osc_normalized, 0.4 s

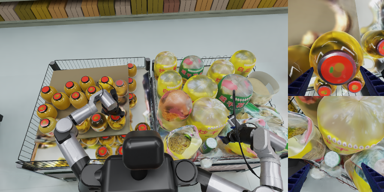R 234 -522 405, 48 25 -84, 48 -88 1, 103. L 442 173 283, 13 -2 -99, -20 -98 -1, 94. Camera -101 -34 1408, 53 -1 -85, -5 -100 -2

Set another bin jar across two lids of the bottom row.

[0.000, 0.000, 0.000, 0.000, 0.000, 0.000, -1.00, -0.113, -0.006, 0.094, -0.047, -0.178, -0.003, -0.99]
